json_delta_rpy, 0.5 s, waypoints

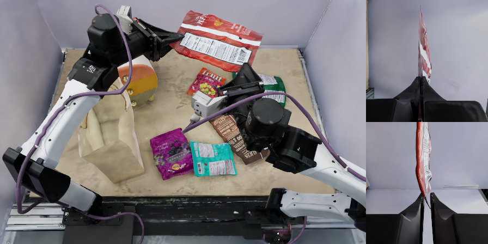R 250 -143 468, 97 24 -1, 1 2 100, 8. L 363 14 467, 65 -75 -12, 7 -9 99, 1. Camera -171 0 972, 48 0 -87, -1 -100 0

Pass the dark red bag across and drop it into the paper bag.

{"right": {"grip": 0.55}, "left": {"position": {"x": -0.6, "y": 0.8, "z": 0.5}, "rotation": {"roll": 0.4, "pitch": 0.3, "yaw": 0.0}, "grip": 0.00}}
